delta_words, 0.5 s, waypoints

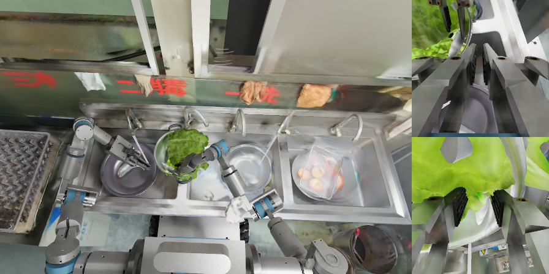R -148 1225 370, -52 85 7, -39 -17 -90, 28. L -266 1104 346, 55 80 -23, -27 -9 -96, 8. Camera 1277, 2 91 42, 100 -2 0

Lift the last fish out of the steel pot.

R near 1 tipaway 0 close 12 L close 1
